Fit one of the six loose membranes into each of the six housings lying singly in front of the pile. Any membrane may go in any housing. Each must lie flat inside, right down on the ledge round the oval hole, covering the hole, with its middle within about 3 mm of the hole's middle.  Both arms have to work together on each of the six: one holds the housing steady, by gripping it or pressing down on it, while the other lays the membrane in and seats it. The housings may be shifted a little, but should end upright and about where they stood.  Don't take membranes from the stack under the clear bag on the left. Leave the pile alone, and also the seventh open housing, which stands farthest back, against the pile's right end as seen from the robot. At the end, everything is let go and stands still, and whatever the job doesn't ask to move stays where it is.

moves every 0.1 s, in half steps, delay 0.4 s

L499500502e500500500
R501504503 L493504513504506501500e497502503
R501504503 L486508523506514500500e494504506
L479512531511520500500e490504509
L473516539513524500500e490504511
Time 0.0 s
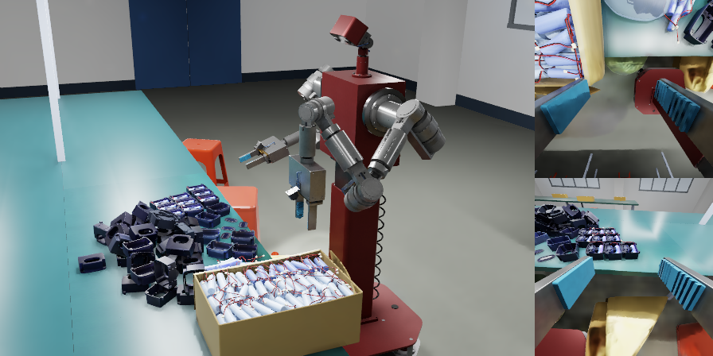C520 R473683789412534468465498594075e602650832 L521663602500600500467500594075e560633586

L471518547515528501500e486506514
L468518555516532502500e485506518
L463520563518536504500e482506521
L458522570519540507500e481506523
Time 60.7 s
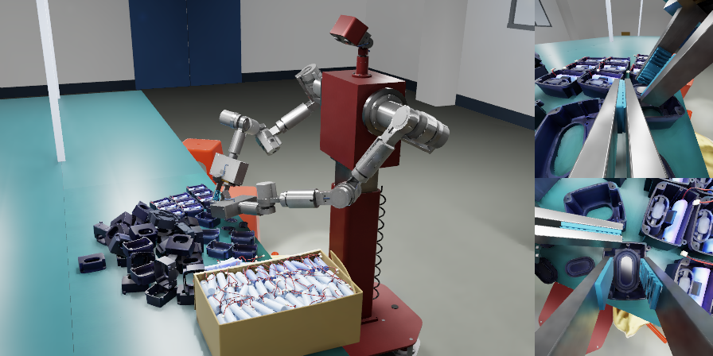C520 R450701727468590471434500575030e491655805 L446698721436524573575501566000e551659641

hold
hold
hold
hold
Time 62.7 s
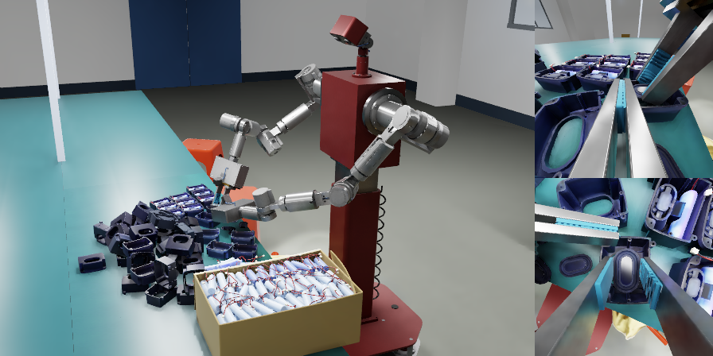C520 R451704727468590471433500574030e492656806 L447701720436522573575500566000e551658643

R500504500 Le497498490
R500504500 L500502500e496498488
R500506500 L501504498
R500506500e495494507
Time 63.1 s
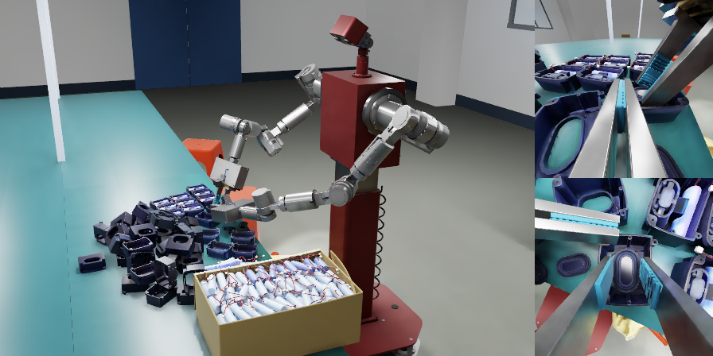C520 R451705727468590471433500574030e493657806 L446701720435521573575500566000e550658643

R500504500e494494506
R500504500 L502504501
R500504500
R500504500
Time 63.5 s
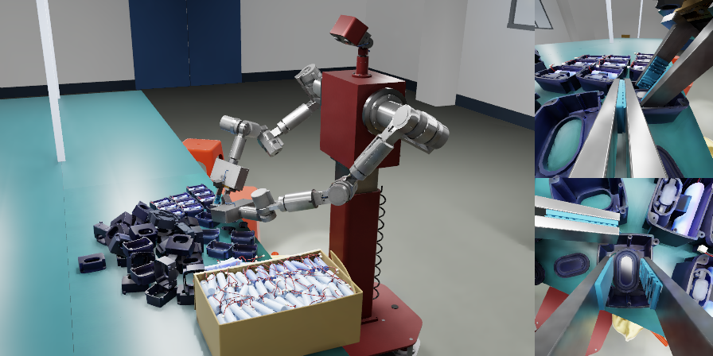C520 R451706727468590471433501574030e493657806 L446701720436521573575500566000e550657643

hold
hold
hold
hold
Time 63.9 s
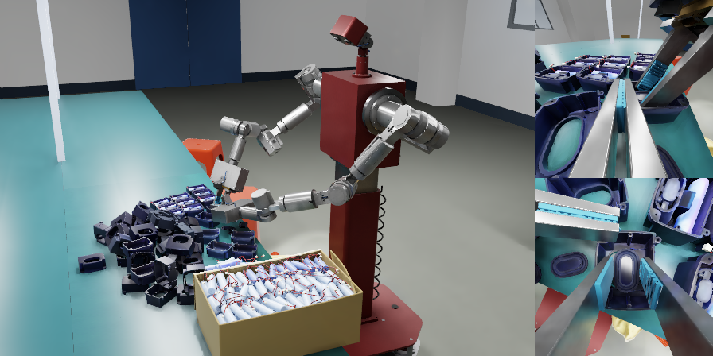C520 R451707727468590471433500574030e492656807 L446701720435521573575500566000e550657643

R501500498500500500514
R501498496500500500505 L500504500
R502498494 L500504500
R499500496
hold
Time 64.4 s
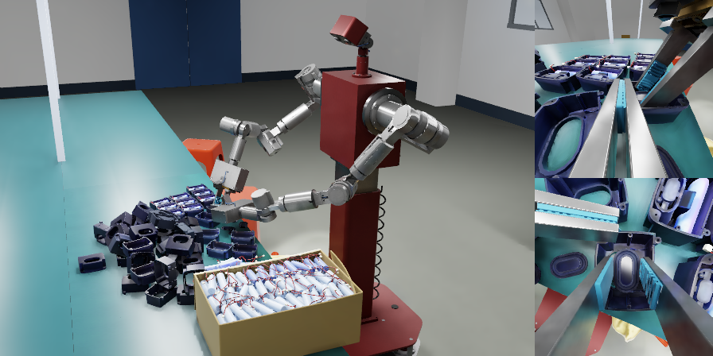C520 R451707727468590471433500574033e492656807 L446701720435521573575500566000e550657643

hold
R500498500500500500484
R503498499500500500484
R501500498500500500493
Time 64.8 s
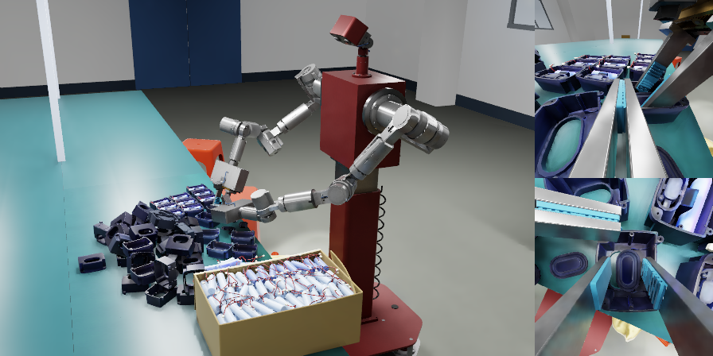C520 R451708727469590471433500574035e492656807 L446701720435521574575500566000e550657643

hold
R500498500 Le495496490
R500496500 Le493494489
R501496498
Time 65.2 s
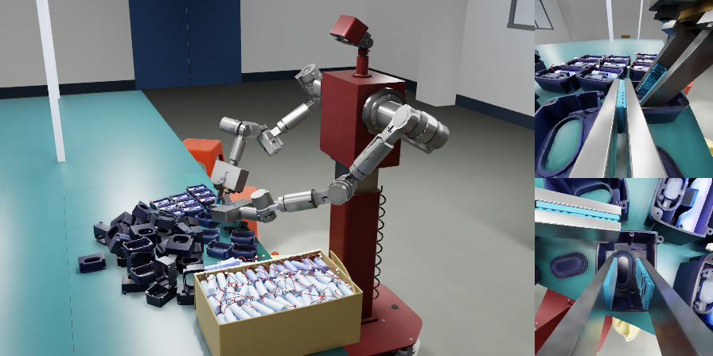C520 R451708727469590471433500574020e492656806 L446701720435521574575500566000e549657643

R503496499
R502494501
R500494500
R501496498
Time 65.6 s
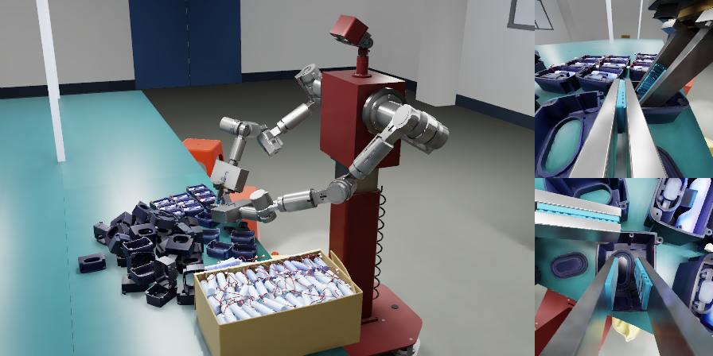C520 R451707727468591471433500574019e492656806 L446701720435521574575500566000e549656642

hold
hold
hold
hold
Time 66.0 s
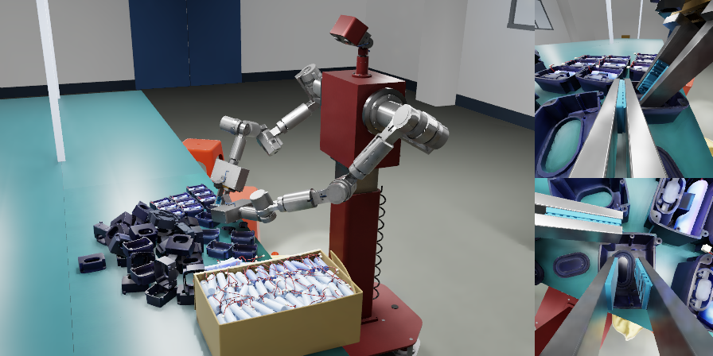C520 R451706727468591472433500574019e492656806 L446701720435521574575500566000e549656642

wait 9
R496500501500500500481 L500504500
R493500502500500500481 L501506498
R492500504
R493500502 L500504500
R493500502 L500504500
R493498502 L501504498
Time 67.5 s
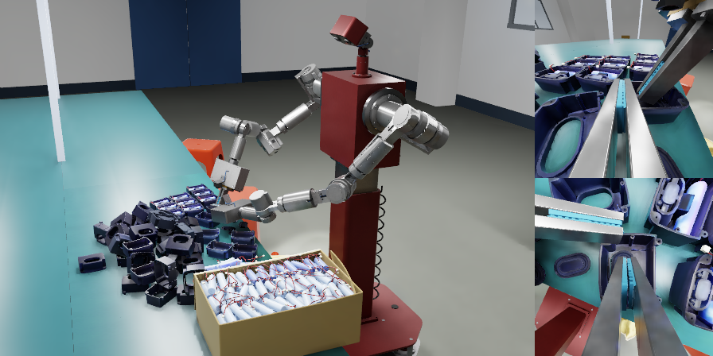C520 R451706727468591472433500574001e492656806 L446701720435520574575500566000e548656643

R496498501 L503504499
R496500501 L502504501
R495500502 L501506498
R497500503 L501504498
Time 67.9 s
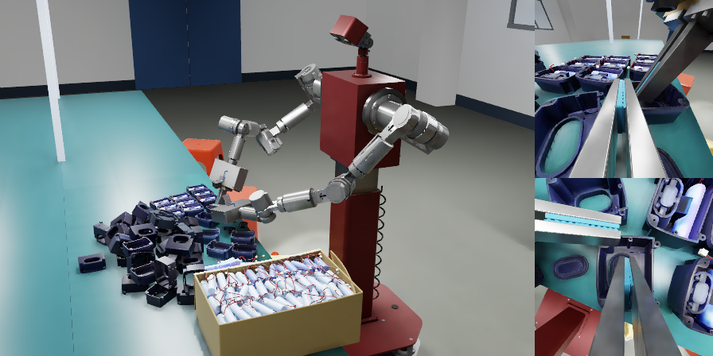C520 R450706727469591472433500574000e491656806 L446701720435520574575500566000e548656643

R497500503 L501504498
R497500503 L501504498
R496498505 L502504501
R496498505 L501504498
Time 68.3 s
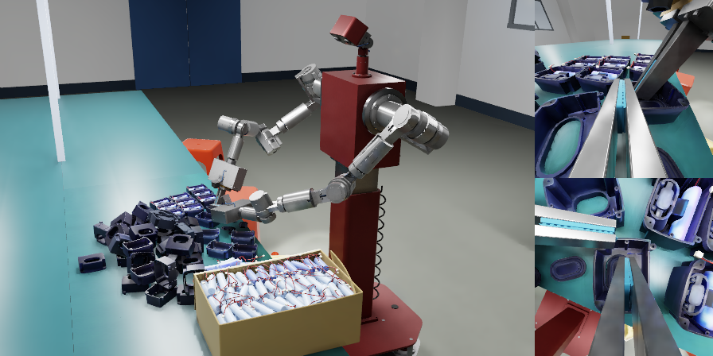C520 R449706727469591472433500574000e491655806 L446701720435520574575500566000e548656643

R497500503 L501504498e495496490
R497500503 L502504501
L501504498
L501504498
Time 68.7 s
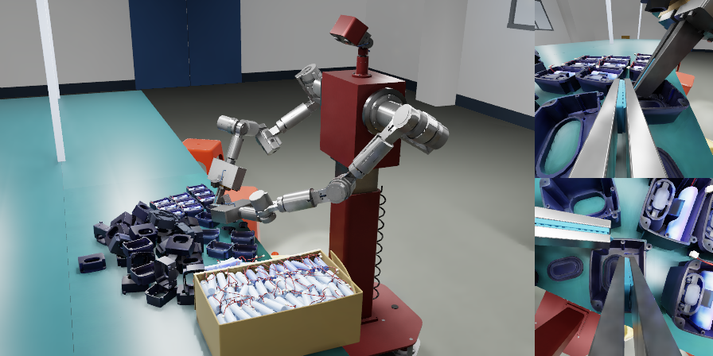C520 R448706728469591472433500574000e491655807 L446701720435520574575500566000e548656643

L501504498
L501504498
L503504499
L501504498
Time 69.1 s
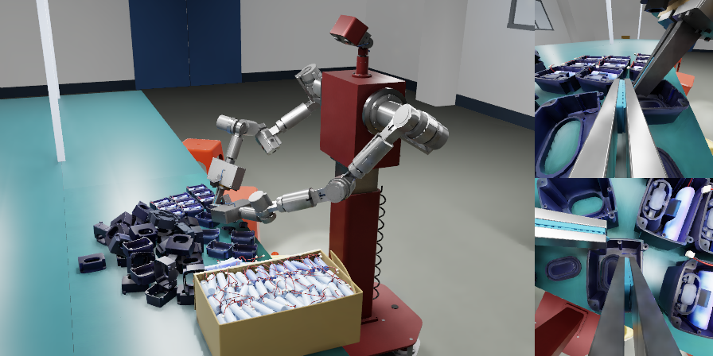C520 R448706728469591472433500574000e491655807 L446701720435520574575500566000e548655642

L501506498
L500504500
L500504500
L501504498
L501504498
L503504499
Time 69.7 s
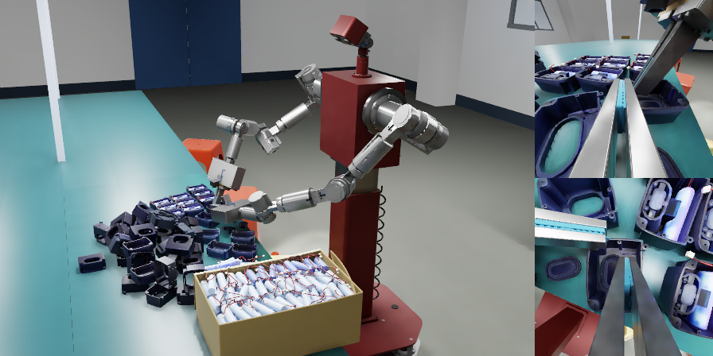C520 R448706728469591472433500574000e491655807 L446701720435520574575500566000e548655642

L503504499
L501506498
L501504498
hold
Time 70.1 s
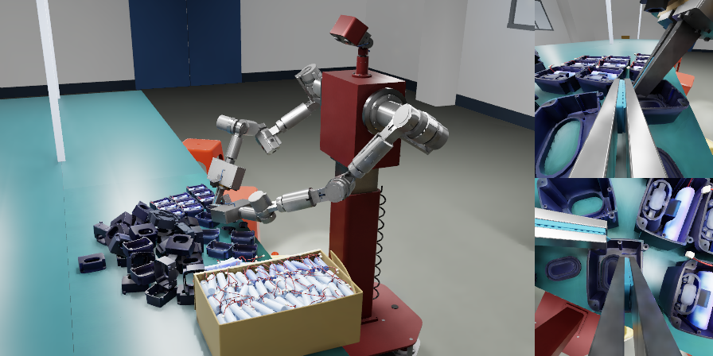C520 R448706728469591472433500574000e491655807 L446701720435520574575500566000e548655643

L501506498
L501504498
hold
L502504501
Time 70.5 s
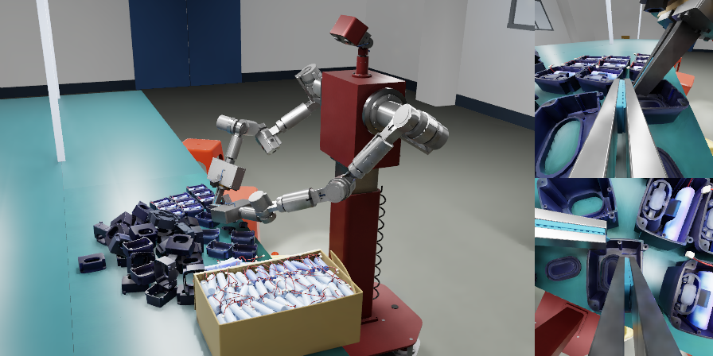C520 R448706728469591472433500574000e491655807 L446701720435520574575500566000e548655642

L500504500
L501504498
L501504498
L501504498
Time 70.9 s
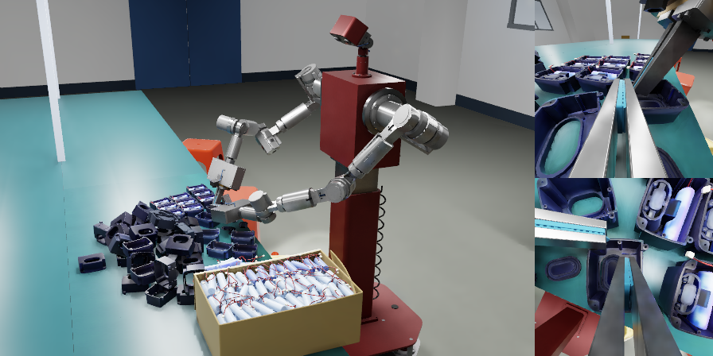C520 R448706728469591472433500574000e491655807 L446701720435520574575500566000e548655642

L501504498
R499506504 L501506496
R497512508 L501506496
R498512506 L501504496
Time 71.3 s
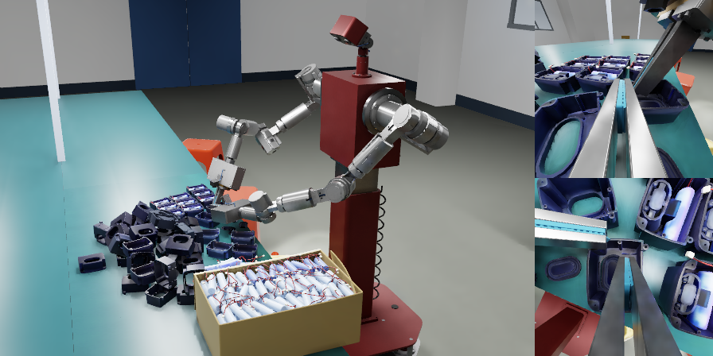C520 R448706728469591472433500574000e491655807 L446701720435520574575500566000e548655642

R499510504 L501504498
R499510502 L501506498
R501510503 L501506498
R506506496 L501504498
R510502491 L499504497
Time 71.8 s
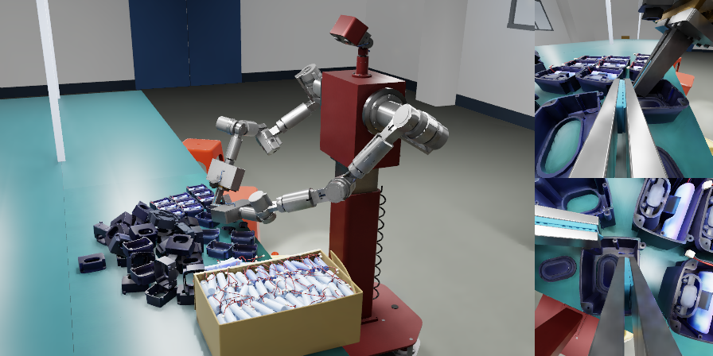C520 R447707729468590471433500574000e491656808 L446701720436520574575500566000e548655642

R509502493 L501506498
R509502493 L501504498
R505490493 L501504498
R497478497 L501504498
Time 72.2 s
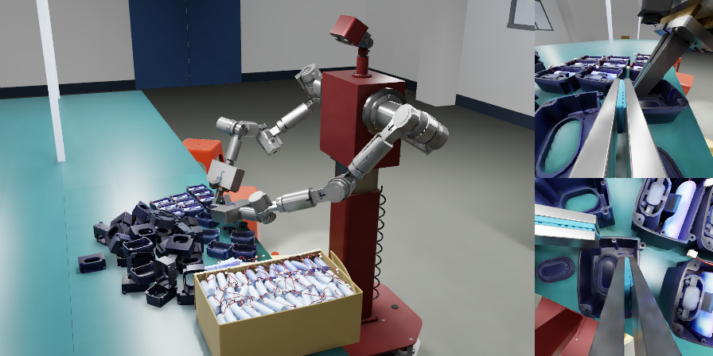C520 R447708729468590471433500574000e492656808 L446701720436520574575500566000e548655642

R490484503 L501506496
R488494509 L501506498
R493504508 L501504498
R499508504 L501504498
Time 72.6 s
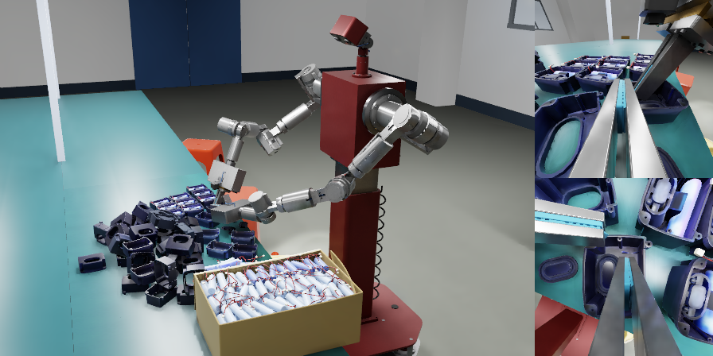C520 R448708728468590472433500574000e492656807 L446701720436520574575500566000e548655642

R501510503 L501506498
R501510503 L501506498
R502508501 L501504498e495496490
R502510501 L501504498e495496490
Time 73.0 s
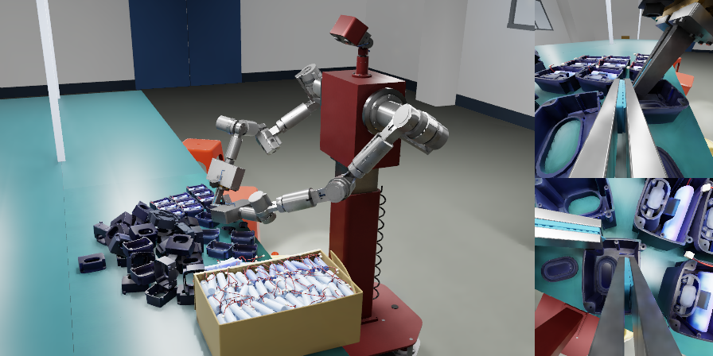C520 R447707729468590471433500574000e491655808 L446701720436520574575500566000e548655642

R505508498 L501504498
R506506494 L500506500
R508504496 L502506501
R508502496 L503506499e502504494
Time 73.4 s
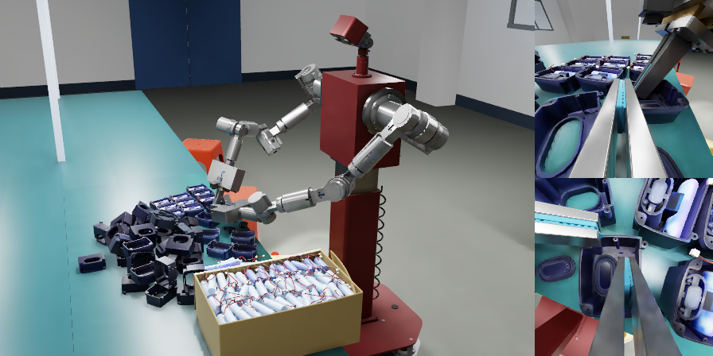C520 R447708729468590471433500574000e492656808 L446701720436520574575500566000e547654642

R508502494 L501506498
R508502494 L499502497
R509500493
R508496490 L501504498
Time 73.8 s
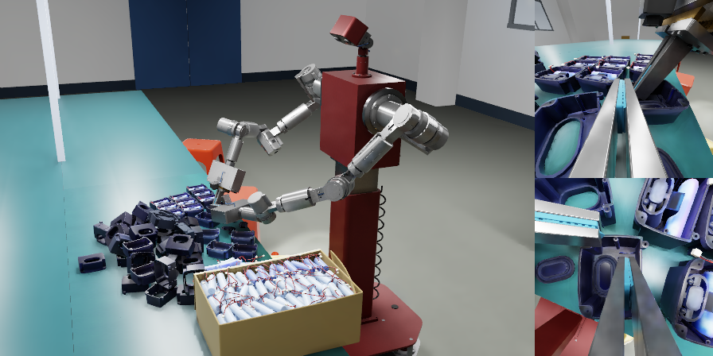C520 R447708729467590471433500574000e492656808 L446701720435520574575500566000e547654642

R505494491 L501504498
R503492491 L501504498
R506482496 L499496497
R509474499 L498490495
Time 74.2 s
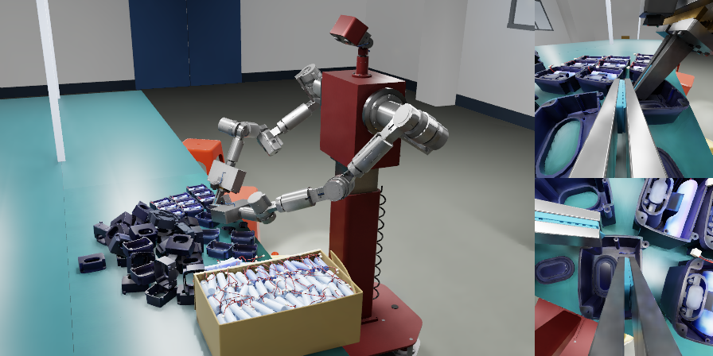C520 R447708729466590472434498575000e492656807 L446701720436520574575500566000e547654642

R503482503500500500524 L499492496
R502490501500500500524 L501496498
R503492499500500500510 L500496500
R501492498 L500496500
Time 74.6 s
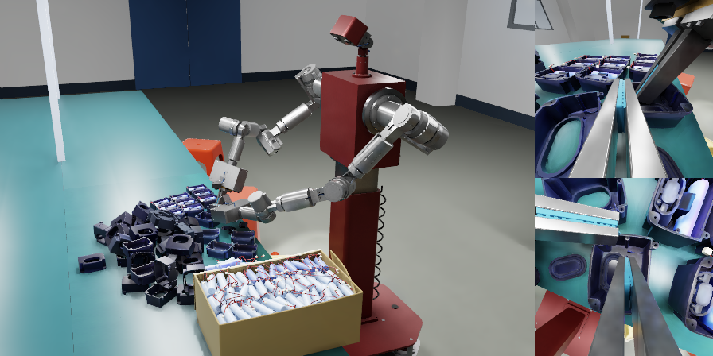C520 R450707727469591472433500574000e492656806 L446701720436521574575500566000e547654641

R501492498 L500496500
R501494498 L500496500
R501494498
R500494500 L499496502
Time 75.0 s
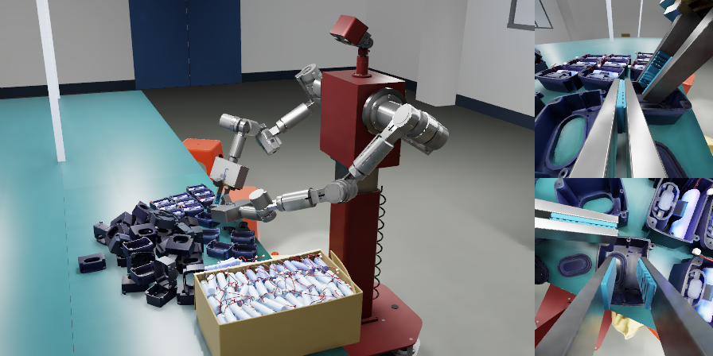C520 R450704727469591472433500574023e491655806 L446701719436522573575501566000e547655639

R500496500 L499496502
R500496500
R500496500 L500496500
R500494500 L500496500
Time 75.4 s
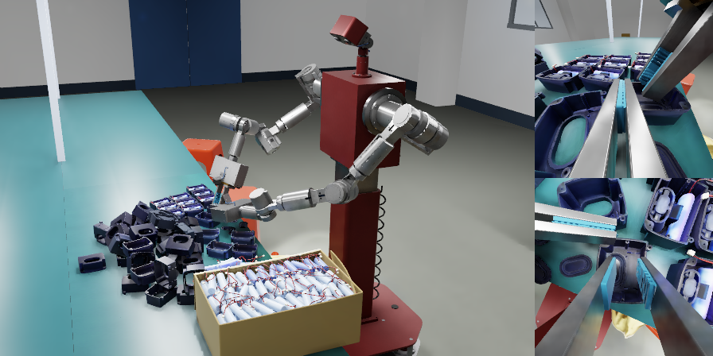C520 R450703727468591472433500574023e490654806 L446700719436522573575501566000e547655638

R502494501
R500496500 L500498500
R500496500500500500518 L500496500
R500496500500500500518
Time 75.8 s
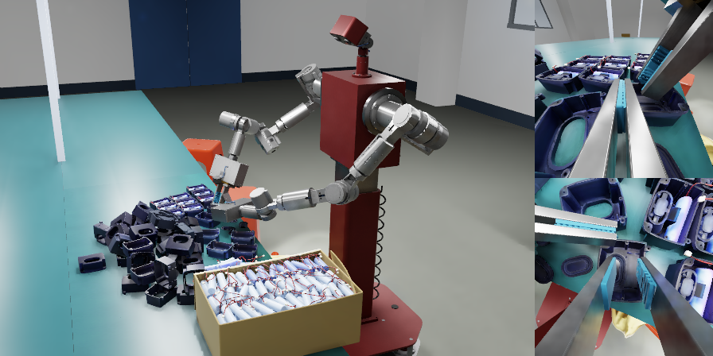C520 R450702727468591472433500574023e490654805 L447700719436522573575500566000e547655638

R500496500500500500506
hold
Re506506496
Re506508496
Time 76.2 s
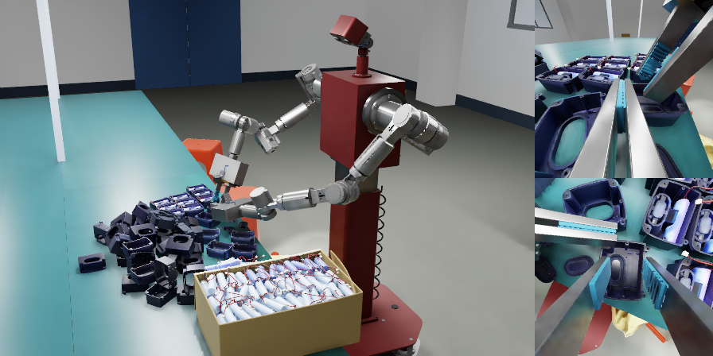C520 R450701727468591472433500574039e490654805 L447700719436522573575500566000e547655637

hold
hold
hold
R497492501494496504460 L504488506
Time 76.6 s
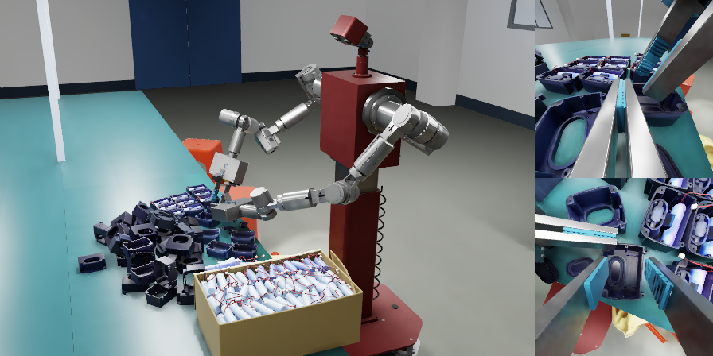C520 R450700727468590471433500574041e490654805 L447700719436522573575500566000e547655637

R494488504489492507460 L509478512501504498500
R495492507492494506481 L508486507
R494496504491494507500 L509490510500504500540
R492496504486490510500 L517492519501506498540
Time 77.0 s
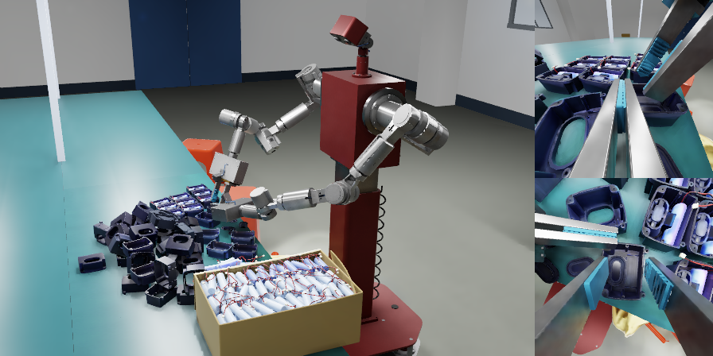C520 R450700726468590470432500573030e490654805 L447699719435522573575500566000e547655636

R491498507483488511500 L518494521501508498523
R491498507483488511500 L519494519501508498500
R491498507483490511500 L521494520503510499500
R491500507483490511500 L519496519503510499500
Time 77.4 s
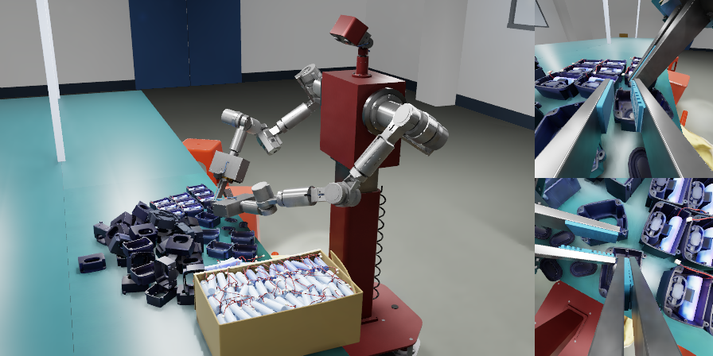C520 R449698727465585461428502569000e493657812 L449696722438522575577499564029e547654633

R491500507483488511500 L519498517501508498500
R491502507483488511500 L521498518499508497500
R491502507483488511500 L521498518499508496500
R493504508483488511500 L521498518499510496500e505506504
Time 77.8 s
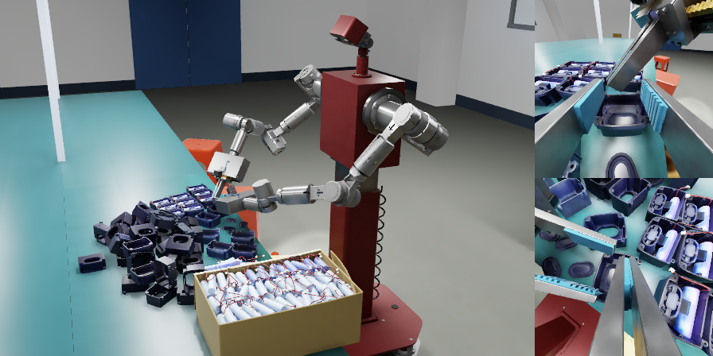C520 R447697728462576448422503562000e498661823 L453695726443522579581497559041e546653633

R493504508483490511500 L521500518499510497500e507510505
R495504507484490509500 L523504514498508499500
R494502506484490509500 L524504517499508496500
R492500506483490511500 L524506515498508495500
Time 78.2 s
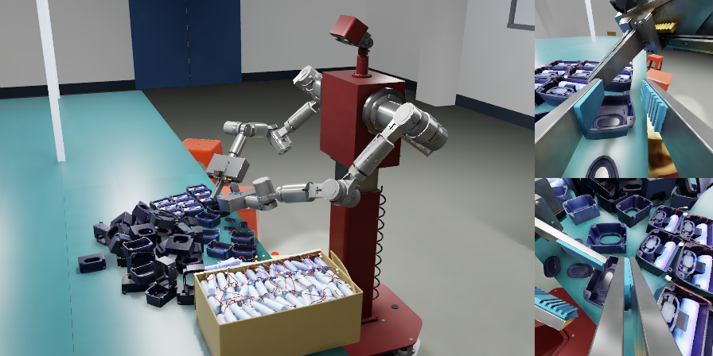C520 R446697728462565435415503553000e505663832 L457694730449524583584495554041e545652633

R494502506484490509500 L523504514497508497500
R496502505490494505500 L514502509498506499500
R497500503490496503500 L516504510497506497500e505508504
R496498501489492507500 L523504514496508494500e506508502
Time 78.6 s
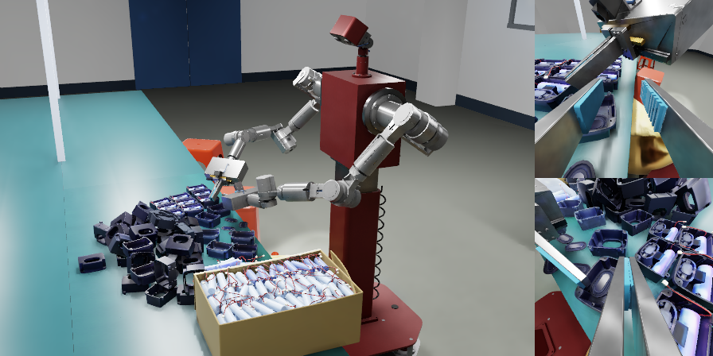C520 R445697729463554424411502545000e510664838 L462695734455526586587493548041e545652633

R496500501489492507500 L525504513495508496500
R497498501492496504500 L526504511494508494500
L526500511492510493500
R497498501 L519500507493508495500
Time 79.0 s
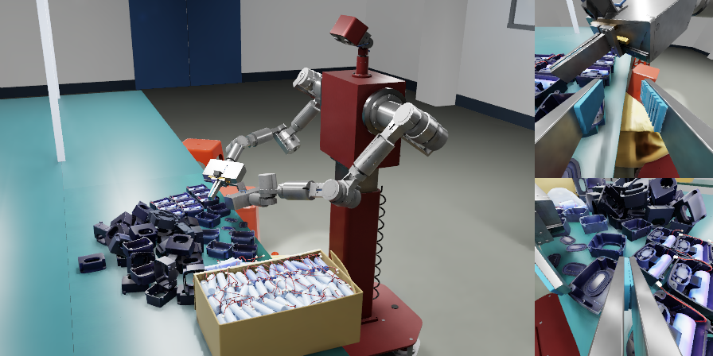C520 R443697731465545418408500539000e514665840 L466696735460529587589491544041e545652633

R498500499 L520500503489506494500
R500500500 L527502503487506489500
L525502502486508493500
L525502496480502491500
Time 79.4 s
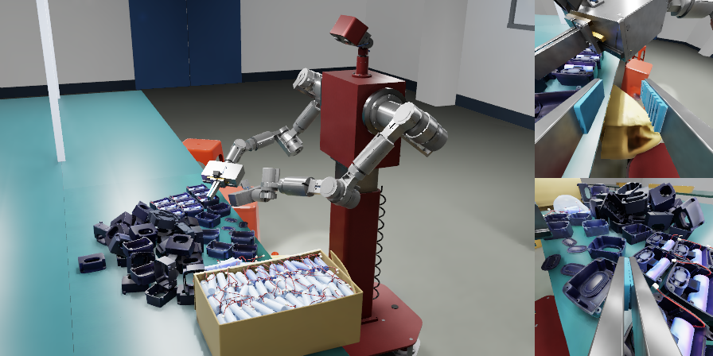C520 R443697731466541415407499537000e516667839 L471696738467534588591488539041e544650632

L526500492472498488500
L513500494482500496500
L496500486486496497500
L492500476483490494500e504506512
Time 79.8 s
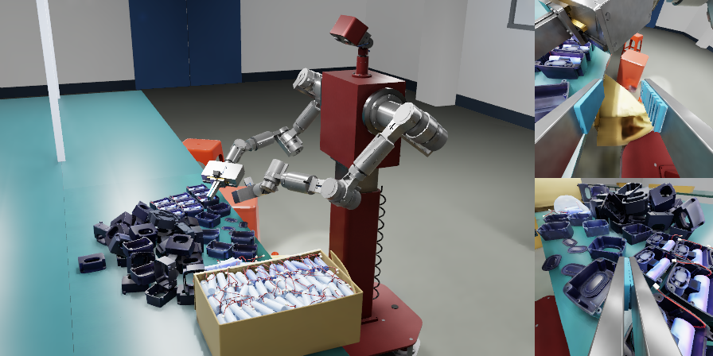C520 R443697731466541415407500537000e516667839 L476696739473545585591484537041e544651632

L489496477482490496500e507510517
L489502477484488497500
L487504476484484498500
L490504480487486500500e514518522
